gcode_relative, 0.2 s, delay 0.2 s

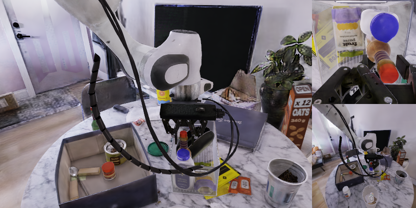R 625 -107 149, 0 0 -100, -49 87 0, 49. Camera 148 -410 589, 67 58 -47, 63 -77 -6

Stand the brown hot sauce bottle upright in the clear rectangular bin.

G91 G1 X0.0 Y0.4 Z35.9 A0.2 B0.4 C0.2 S88.0
